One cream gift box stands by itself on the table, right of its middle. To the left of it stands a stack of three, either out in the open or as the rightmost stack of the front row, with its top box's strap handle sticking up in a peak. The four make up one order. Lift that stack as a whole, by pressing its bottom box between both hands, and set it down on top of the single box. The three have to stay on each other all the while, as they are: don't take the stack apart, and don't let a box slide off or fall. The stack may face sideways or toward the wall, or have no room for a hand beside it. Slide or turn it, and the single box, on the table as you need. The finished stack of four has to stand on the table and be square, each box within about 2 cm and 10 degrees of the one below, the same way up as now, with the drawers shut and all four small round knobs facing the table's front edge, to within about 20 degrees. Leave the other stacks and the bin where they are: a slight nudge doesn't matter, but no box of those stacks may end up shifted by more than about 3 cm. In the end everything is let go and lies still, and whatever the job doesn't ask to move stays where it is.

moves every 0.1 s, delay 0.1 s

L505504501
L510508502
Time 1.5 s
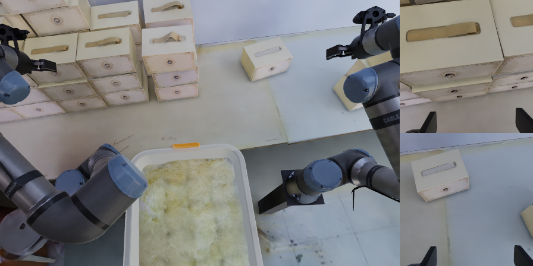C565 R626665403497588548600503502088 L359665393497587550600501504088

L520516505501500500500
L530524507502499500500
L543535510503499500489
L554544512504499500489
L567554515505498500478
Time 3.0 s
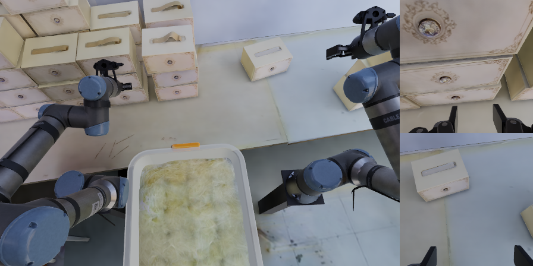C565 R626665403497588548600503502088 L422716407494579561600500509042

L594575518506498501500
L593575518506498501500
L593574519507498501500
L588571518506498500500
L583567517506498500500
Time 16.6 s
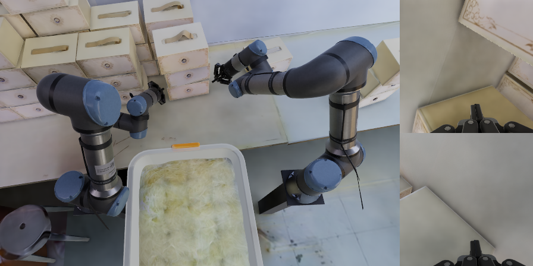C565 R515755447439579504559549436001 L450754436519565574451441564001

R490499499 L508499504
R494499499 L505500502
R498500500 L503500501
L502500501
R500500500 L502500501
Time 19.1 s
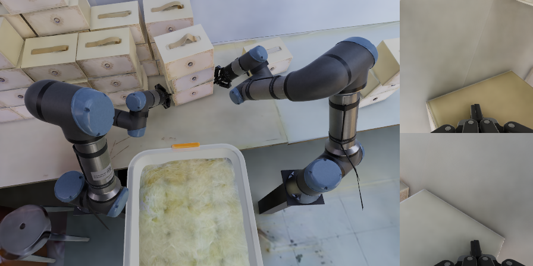C565 R516755443438578510551549429000 L460755426532574559461453579001

R502497494499503502500 L510499485496506498499
R501497495 L508498488496505498499
R501497495 L508498488496505498499
R501497495500501501500 L508498489497505498499
R501497495500501501500 L508498489497505498499
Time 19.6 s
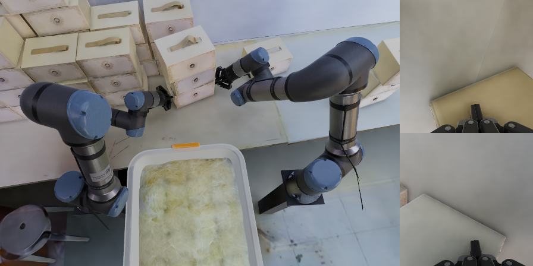C565 R517755442438577511548549428000 L462755422536576554465458584001

R501497496500502501500 L508498490497505498499
R500497496 L507498491497504499499
R500497496 L506498491498504499499
R500497496 L506498492498504499499
R500497496500501501500 L506498492498503499499
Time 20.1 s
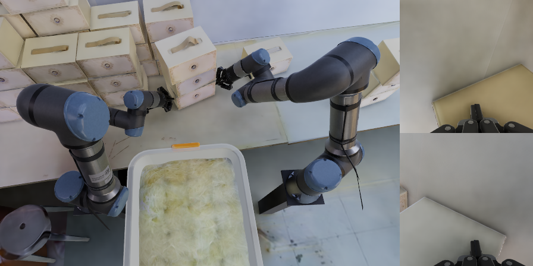C565 R518755442438577513546549427000 L464755419538578550468460586001

R500497496 L506498493498503499499
R499497496 L505498493499503499499
R499498496500501501500 L505498494499503499499
R499498497 L505498494499503499499
R499498497 L505498494499503499499
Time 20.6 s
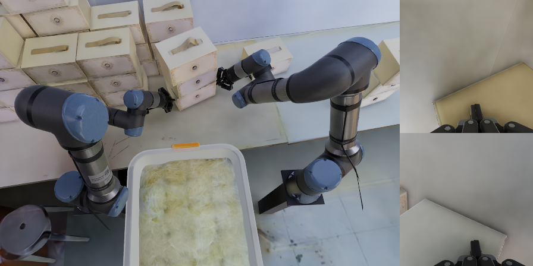C565 R518755441438577514545550426000 L465755418540578548470462587001

R499497497 L504498495
R499497497 L504498495
R499497497500500501500 L504498495499502499499
R499497497 L504498495
R499498497500501502500 L504498495499502499499
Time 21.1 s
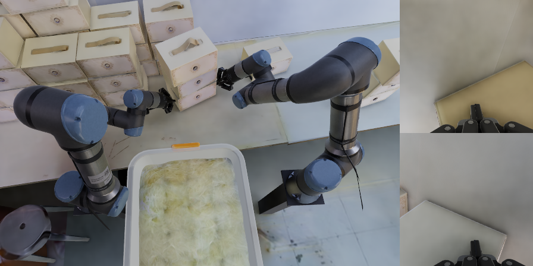C565 R519755441438577514545550426000 L465756417541579546471463588001

R499498497 L504498495
R499498497 L504498495499502499499
R499498497 L504498495499503499499
R500498497 L504498496
R499499497 L504498497
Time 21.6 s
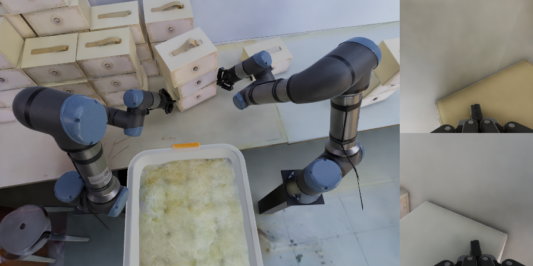C565 R519755441437576515543550425000 L466756415541579545472464589001

R499499497 L503498498
R499498497 L502498498
R499498497 L502498498
R499498497 L502498499
R499498498 L502498499
R499498498 L502498499
R499498498 L502498499
R499498498 L502498499
R499498498 L501498499
R499498498 L501498499
R498498498 L501498499
R503495500500500500514 L497498497500500499514
R507492502501501499505 L494497496
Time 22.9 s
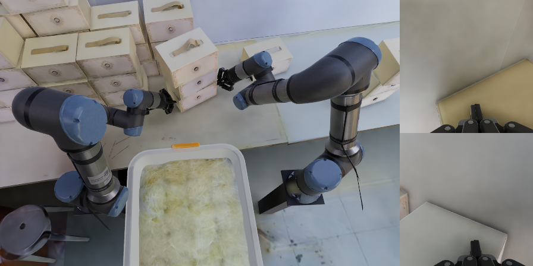C565 R519755441437576515543550425001 L466756415542579544473465590001

R513484507502502497520 L486497494501498498518
R519478513504503495520 L479497493502496498518
R520476521505503494529 L472496493502493498524
R518474527505502494531 L467496493503491497523
R509477533505501495532 L469496496503490497528
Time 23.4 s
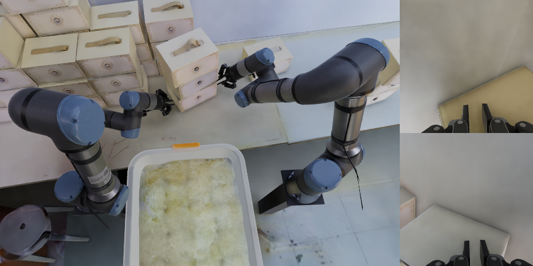C565 R523750444440578519544551426021 L461755413542578546469465588019

R500481537504499496527 L472495499503490497527
R491490533503498499517 L481496505503490497513
R484498528502497502510 L488496511502490497510
R478512518500497507500 L498497518502491497500
R474522511499496511500 L505498523501492497500
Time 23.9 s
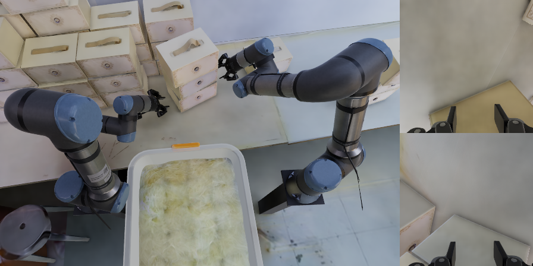C565 R522746454441578520545553428048 L455754415539576552459463584048

R477525505499497512500 L509498524501494498500
R480525501498497511500 L510499522501495498500
R487518499499498508500 L507499515501497499500
R492512499499499505500 L505499510
R496506499499499503500 L502499505
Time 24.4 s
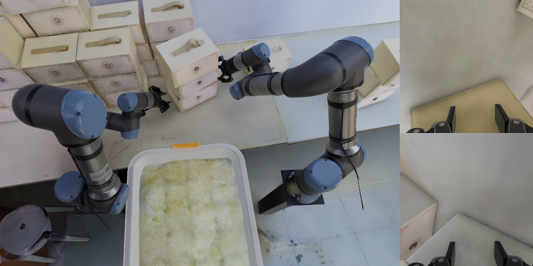C565 R515753455433572518542557429049 L458754421538575555454464581048

R499503500 L501500502
hold
hold
hold
hold
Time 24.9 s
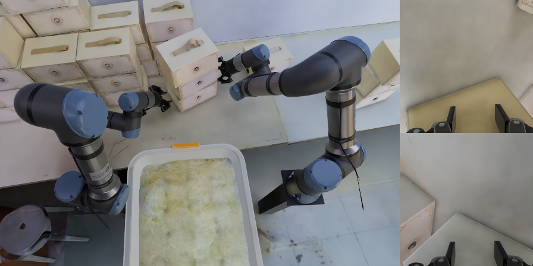C565 R515753455432571517541557429049 L458754421537574555453463581048

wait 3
R499500499 L501500501
R497501498 L503500503
R496501498 L505500504
R495501497501501500500 L506500505
R496501497 L506500505
R496501497 L506501505
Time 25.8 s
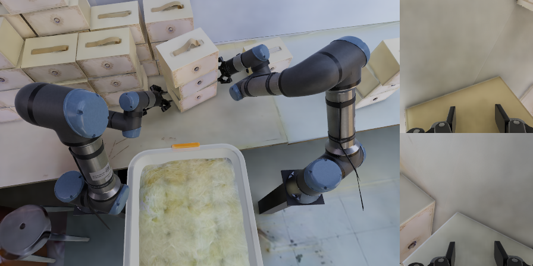C565 R514753455432571518541557429049 L459754422537574555453463581048

R496502497 L506501505
R496502497 L507501505
R496502497 L507500505
R496502496 L507500505
R496502496 L506500505
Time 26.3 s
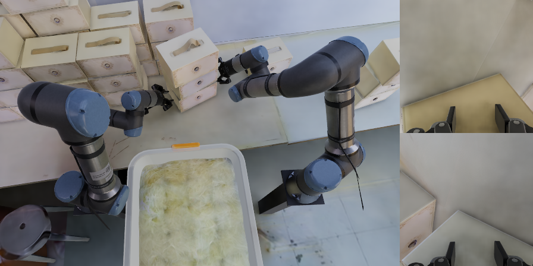C565 R513753454432571518541558429049 L461754423537574555453463581048

R497502497 L506500504
R498502497 L504500503
R498502498 L503500502
R499502498 L502500502
L502500501
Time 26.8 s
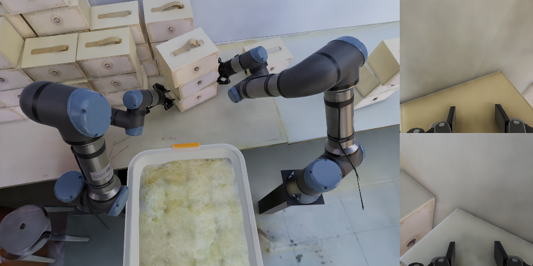C565 R512754453432571518541558429049 L462754424537574555453463581048

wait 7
L501499501
R499499500 L502499501
L502499501
R499499499 L502499502
R498499499 L502499502
R498498499 L502499502
R498498499 L502499501
R498498499 L502499501
R497498498 L502499501
R497498498 L502499501
R497498498 L502499501
R497498498 L502499501
R497498498 L502499501
R497498498 L502499501
R498498498 L502499501
R498498498 L502499501
R497498498 L502499500
R497498498 L502498500
R497497498 L502498500500501500500
R497493498 L502493500
R497489498 L502490500
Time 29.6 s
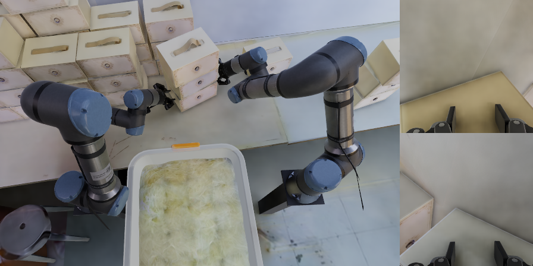C565 R512754453432571519540557429049 L462754425537575555453463581048

R497477498 L502478501
R497466498 L502466502
R497455499 L503455502
R497447499 L503447502
R502444500 L509444503
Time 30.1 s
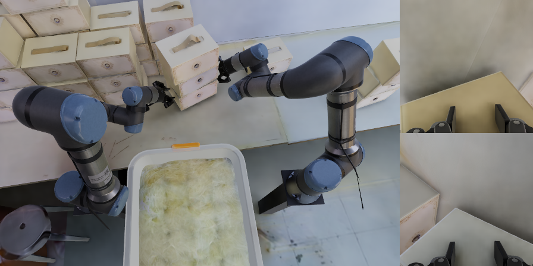C565 R512747453432571518541557428049 L462747424537575554454464581048

R507443501 L514442505
R517446502501500501500 L523445506501502500500
R524449503 L530448508
R532454504500501501500 L537453510
R537458505 L542458511501502499500
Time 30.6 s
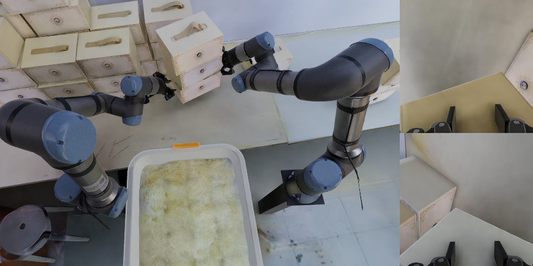C565 R518732454433571519540557428049 L467732426537576554455464581048

R534467504 L539466510
R530474504 L536473509501502499500
R526480503500500501500 L531480508
R523484502 L528484508
R521486502 L527486507501502499500
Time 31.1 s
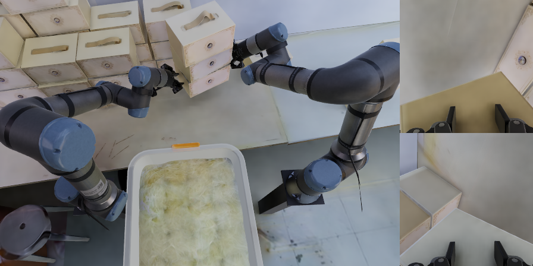C565 R528724456433571520539557428049 L477725428538575554456464582048

R521487502500500501500 L526487507
R518489501 L523488506
R518490502500501501500 L523490507
R518491502 L524491507
R519492502 L525491508501502500500
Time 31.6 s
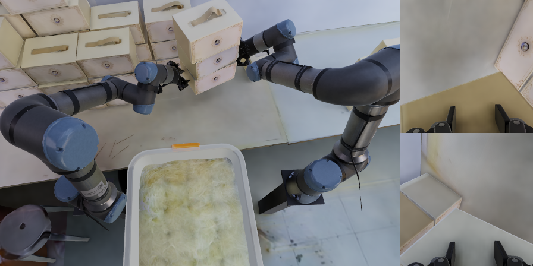C565 R535722457433571521538557427049 L484722430539575554456464582048

R520492502 L525492508
R521492503 L526492508
R521492503 L526492508
R521492503500500501500 L526492508
R518492502 L523492507
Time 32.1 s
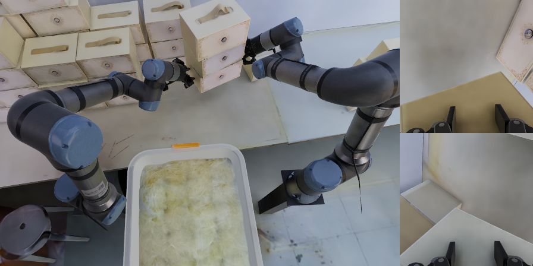C565 R542721458433572521538557427049 L491721432539575553458463583048

R518493503 L523493507501502499500
R518494503501500501500 L523493507
R519495503 L524494508
R520495504501501501500 L525494508
R521495504 L526495509
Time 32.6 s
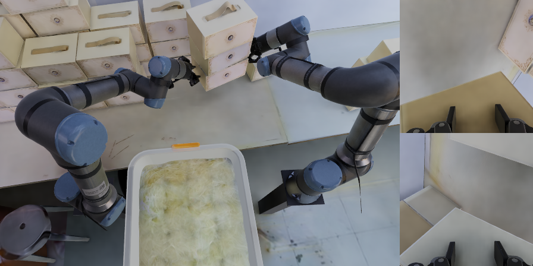C565 R549720460434571522537557427049 L498720434540575553459463583048

R521495504 L526495509500502499500
R521495504 L526495509
R518496503 L524495508
R517496504 L524495508
R518495504500500501500 L524495509
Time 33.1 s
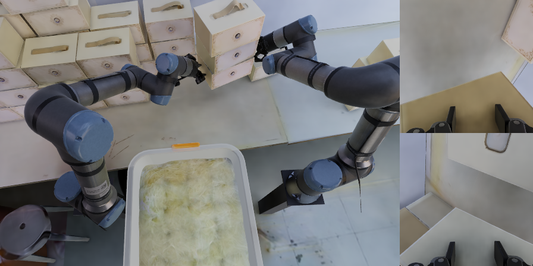C565 R556720461434571523536557426049 L504720436541575552460464584048

R518495505 L524496509501501500500
R519495505 L525496510
R520496506500501501500 L525496510501502500500
R520496506 L526496510
R520496506 L526496510
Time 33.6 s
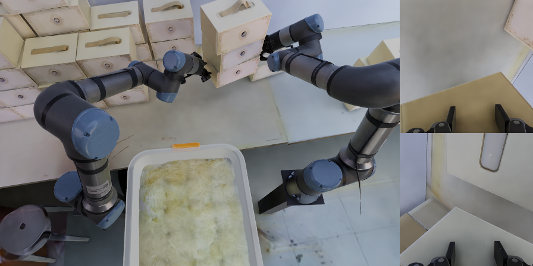C565 R564719463434571524535557426049 L511720439541575552461463584048

R517497505 L523496509
R517497506 L523496509501502499500
R517497506500500501500 L523496509
R518497507 L524495510
R519497507500501501500 L525495510
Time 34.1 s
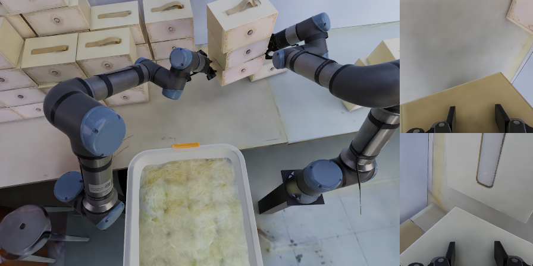C565 R569719465434571524534557425049 L517720442541575551462463585048

R520497507 L526495511501502499500
R520498507 L526496511
R520498507 L526496511
R517498506 L523496510
R517497507500501501500 L523495510501502499500
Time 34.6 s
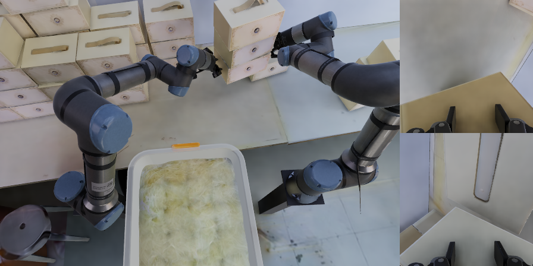C565 R577719467435571525533557425049 L524720445542575551463463585048

R517497507 L523495510
R518497508 L523495511
R518498509 L524495512
R519498509500501501500 L524496512500502499500
R519498509 L525496512
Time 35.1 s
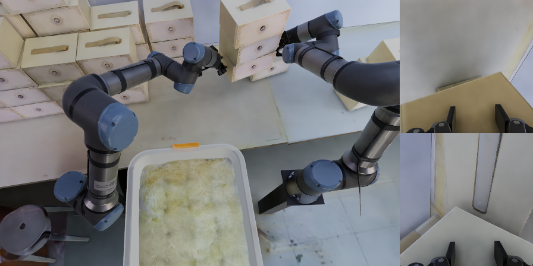C565 R583719470435571526532557424049 L530720448543575550464463586048

R519498509 L525496512
R517497508 L523496511
R516497508500501501500 L522496511501502499500
R516497509 L522496512
R517497510 L523495513
